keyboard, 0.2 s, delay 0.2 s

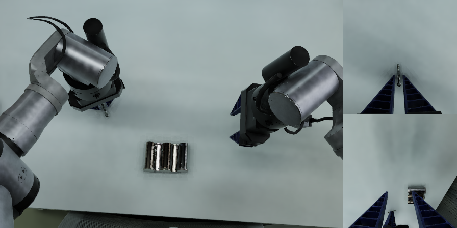R 136 1018 240, -24 97 2, -7 0 -100, 50. L -163 1110 310, 0 100 0, 91 0 41, 17. Camera 1122, 0 97 25, 100 0 0

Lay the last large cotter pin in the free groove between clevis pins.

L> d4 r30 s6 e1 x17
